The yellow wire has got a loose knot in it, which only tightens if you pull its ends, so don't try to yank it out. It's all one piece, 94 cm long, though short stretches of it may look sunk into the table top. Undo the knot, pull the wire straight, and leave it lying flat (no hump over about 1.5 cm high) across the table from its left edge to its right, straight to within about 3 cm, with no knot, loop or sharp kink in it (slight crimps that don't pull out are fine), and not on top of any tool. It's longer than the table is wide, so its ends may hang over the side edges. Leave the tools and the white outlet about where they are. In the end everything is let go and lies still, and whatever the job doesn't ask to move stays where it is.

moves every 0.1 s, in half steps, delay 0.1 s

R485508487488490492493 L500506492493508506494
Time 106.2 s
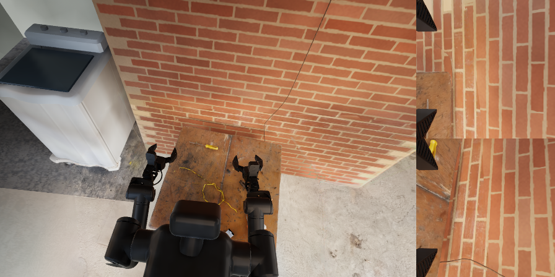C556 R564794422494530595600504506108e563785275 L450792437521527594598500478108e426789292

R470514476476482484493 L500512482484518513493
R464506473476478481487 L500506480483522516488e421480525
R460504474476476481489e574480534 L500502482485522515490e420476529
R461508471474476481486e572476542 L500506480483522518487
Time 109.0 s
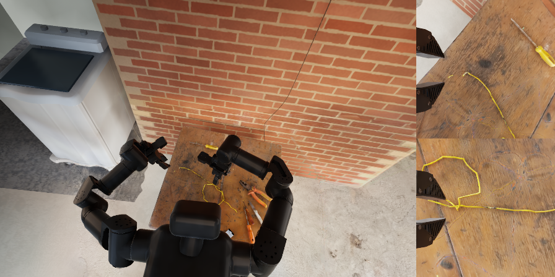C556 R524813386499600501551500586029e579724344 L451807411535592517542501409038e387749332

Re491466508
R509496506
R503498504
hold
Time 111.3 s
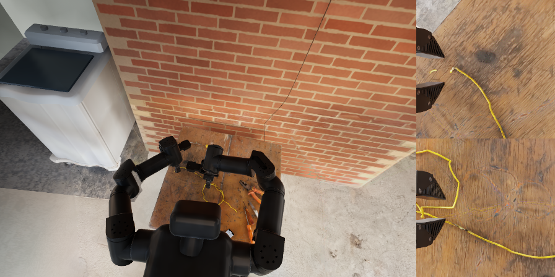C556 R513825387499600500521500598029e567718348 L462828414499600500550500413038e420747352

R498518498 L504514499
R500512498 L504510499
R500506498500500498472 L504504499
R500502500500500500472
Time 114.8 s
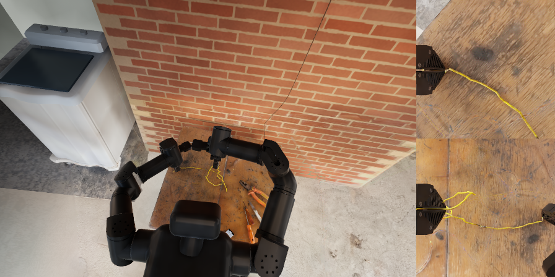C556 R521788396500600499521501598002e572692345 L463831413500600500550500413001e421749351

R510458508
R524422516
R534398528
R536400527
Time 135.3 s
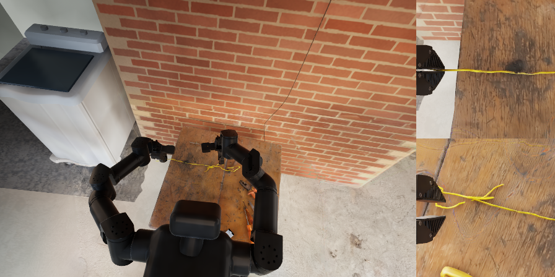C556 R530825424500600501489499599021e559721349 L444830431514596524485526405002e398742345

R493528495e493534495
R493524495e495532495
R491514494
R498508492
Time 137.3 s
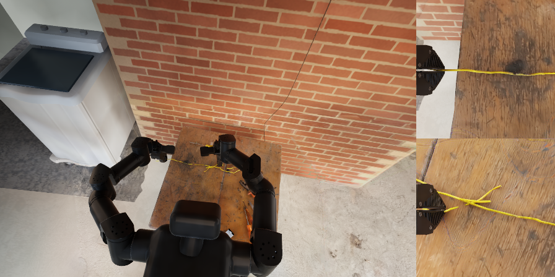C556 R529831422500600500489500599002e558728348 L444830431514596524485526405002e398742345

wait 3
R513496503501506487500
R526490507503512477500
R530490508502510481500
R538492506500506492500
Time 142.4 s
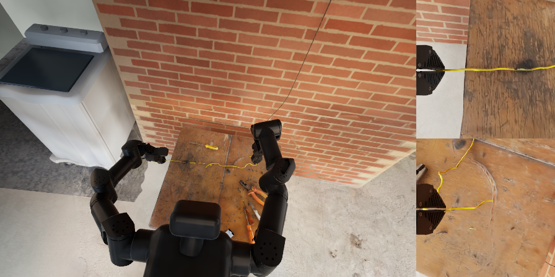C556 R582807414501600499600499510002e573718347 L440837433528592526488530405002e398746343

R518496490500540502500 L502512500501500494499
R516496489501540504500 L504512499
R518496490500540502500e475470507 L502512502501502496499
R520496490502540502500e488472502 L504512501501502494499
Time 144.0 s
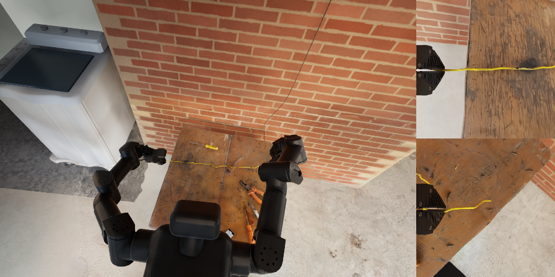C556 R605807404500600499550499413002e571700347 L440841433533591526489531406002e401748344

R528496488500538502500
R530496488500540500500
R527498490500536500500
R523498491500530500500
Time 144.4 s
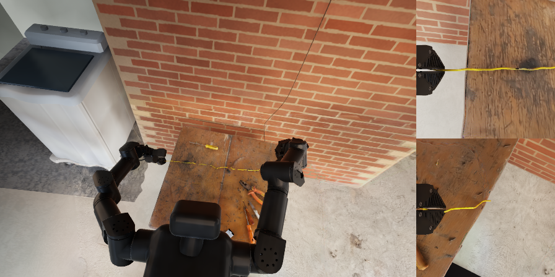C556 R611807402500600499524499403002e573698346 L441841433533591526489531406002e401748344

R517498494502524502500e517486492
R511498496500514502500e515488493
R506496499500512502500
R510496500502516500500
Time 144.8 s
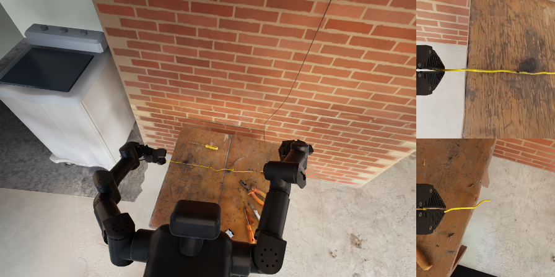C556 R614807401500600500509500400002e575696345 L441841433533591526489531406002e401748344

R513498493500518500500
R511496496500518502500
R510498498500514502500
R506498499500506500500
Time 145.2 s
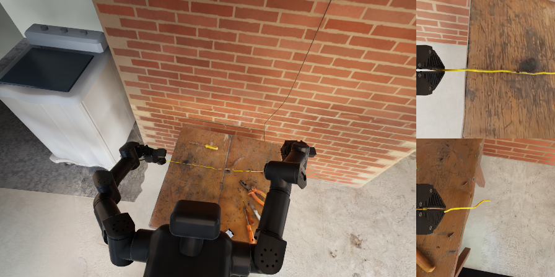C556 R616807400500600500498500400002e575696345 L441841433533591526489531406002e401748344

hold
hold
hold
hold
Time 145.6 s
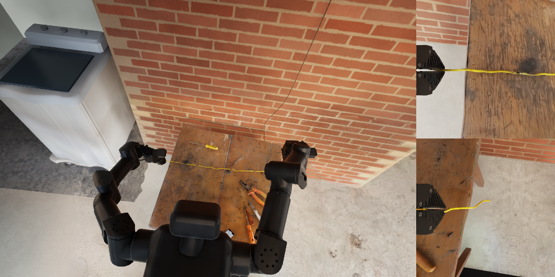C556 R617807399500600500496500400002e576696345 L441841433533591526489531406002e401748344

R504528499500508500500
R510558498500514500500
R509568494500514500500
R509560492500512500500
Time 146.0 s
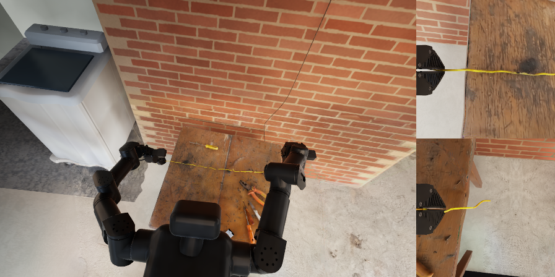C556 R618813400500600500490500400002e576700345 L441841433533591526489531406002e401748344

R505550497500508502500
R505544497498506502500
R505534495
R502528498500504500500
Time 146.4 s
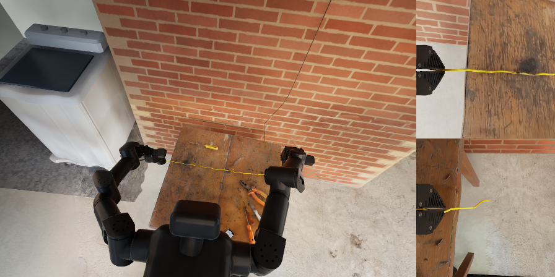C556 R619822399500600500485500401002e578708346 L441841433533591526489531406002e401748344

R502522498
R502520498
R502518500500502500500
R502518500
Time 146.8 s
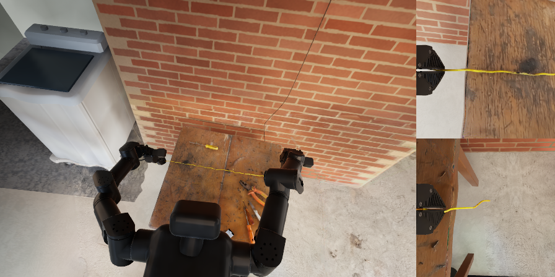C556 R619826399500600500483500401002e579711345 L441841433533591526489531406002e401748344

R502518498500504500500
R502518498
R500512498e511506496
R500504498e511500496
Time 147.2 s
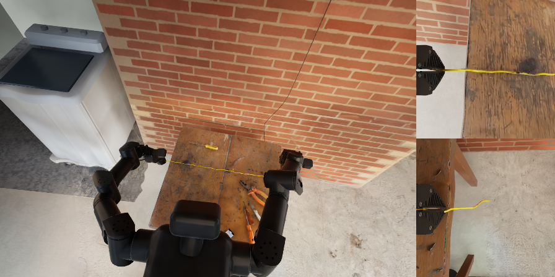C556 R620829399500600500482500402002e579714345 L441841433533591526489531406002e401748344

hold
hold
hold
hold
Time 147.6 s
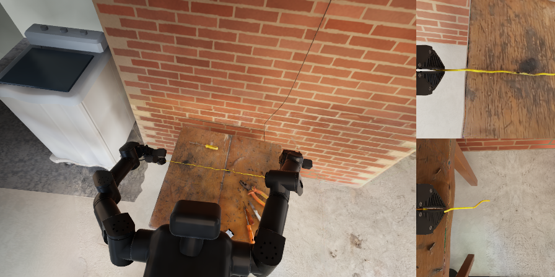C556 R619830399500600500482500402002e580714345 L441841433533591526489531406002e401748344

R502500500500500500530 L500500500500500498533
R502500500500500500530 L500500500500500498533
R500500500500500500524 L498502500500500500527
R500500500500500500509 L500500500500500500511
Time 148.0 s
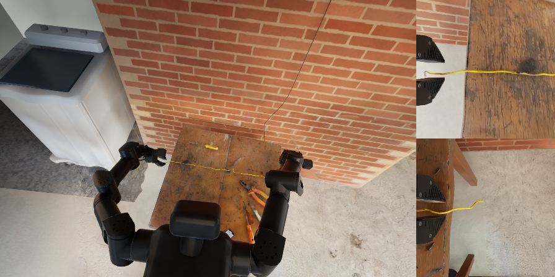C556 R620830399500600500481500402025e580714345 L441841433534590526489531406027e401748344

hold
hold
hold
hold
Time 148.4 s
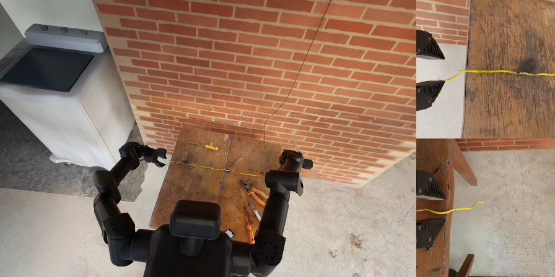C556 R620830399500600500481500402030e580712345 L441841433534590526489531406033e399747343

R503454495500500500516 L485458487500500500514
R509408492500500500516 L468416476500500500514
R514376497502500500527 L460390474502500500523
R511376496502500500519 L470386474502502500517
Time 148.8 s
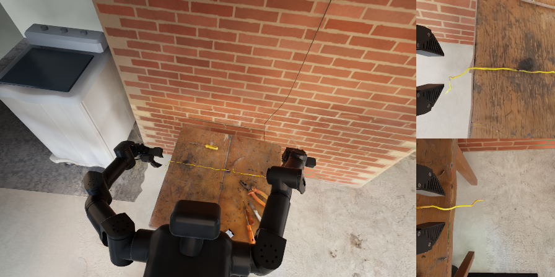C556 R621819397500600500481500402044e580705345 L435831430533591525490530405046e392744340

R507424496500500500513 L487432484502502500511
R505470503500500500505 L500474500502502500505
R502500500 L506500499
R500502498
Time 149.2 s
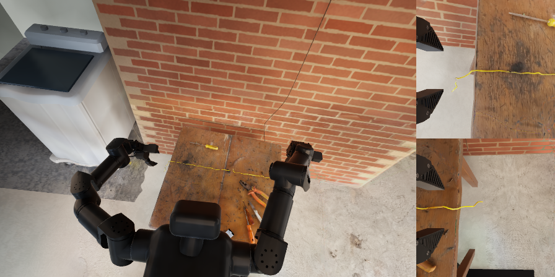C556 R622806397500600500482500402060e579694343 L433820427534590526489531406059e384739335

hold
hold
hold
hold
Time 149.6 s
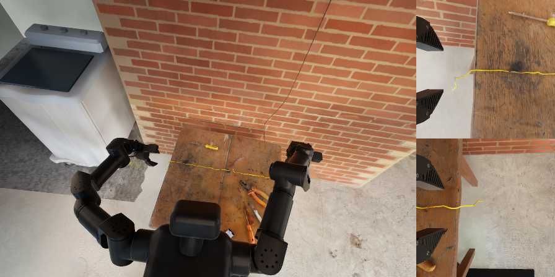C556 R622806397500600500482499402060e579694343 L433820427534590526489531406060e384739335

hold
hold
hold
hold
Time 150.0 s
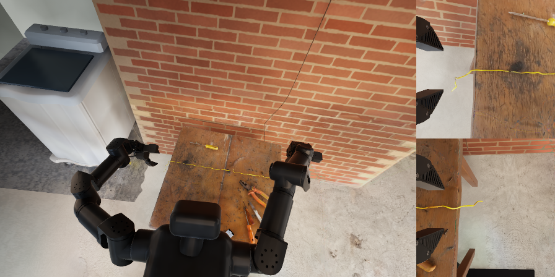C556 R622806397500600500482500402060e579694343 L433820427534591526489531406060e384739335

hold
hold
hold
hold
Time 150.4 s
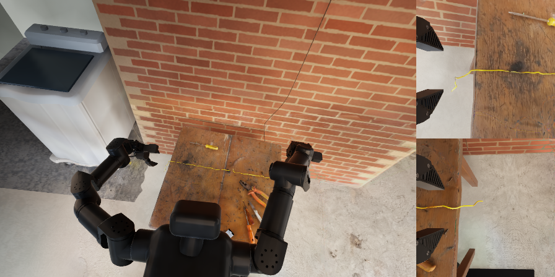C556 R622806397500600500482500402060e579694343 L433820427534591526489531406060e384739335

hold
hold
hold
hold
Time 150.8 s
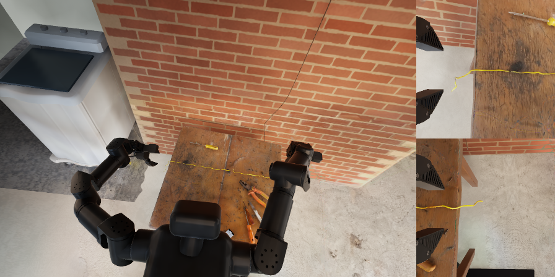C556 R622806397500600500482500402060e579694343 L433820427534591526489531406060e384739335

done
